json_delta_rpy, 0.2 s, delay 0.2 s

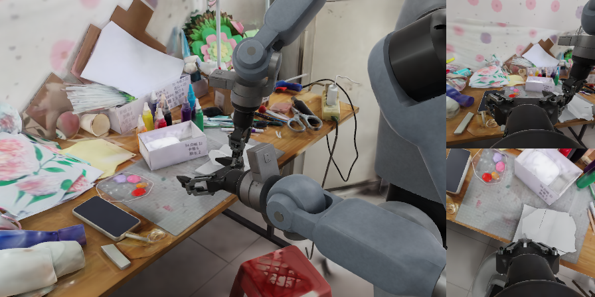R 452 28 53, 11 4 -99, 36 -93 1, 8. L 419 203 148, 95 -15 -27, -16 -99 0, 103. Camera -176 793 727, 56 -63 -54, -75 -66 0

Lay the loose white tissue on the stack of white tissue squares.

{"right": {"position": {"x": -1.7, "y": 8.7, "z": -9.5}, "rotation": {"roll": 0.2, "pitch": 0.2, "yaw": -0.1}, "grip": 0.00}}
